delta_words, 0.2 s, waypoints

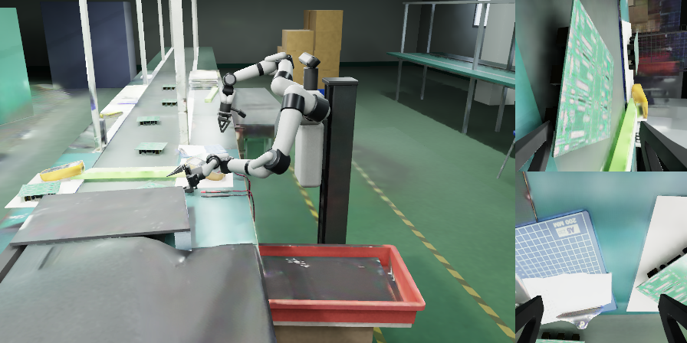R -182 585 2253, -18 98 -2, 11 0 -99, 89. L -348 680 1723, -94 29 -21, -31 -95 9, 68. Camera 725, 0 34 94, 100 0 0

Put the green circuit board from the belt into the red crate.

R right 0 close 1 L left 2 up 4 away 2 tipnear 2 tipright 1 close 23
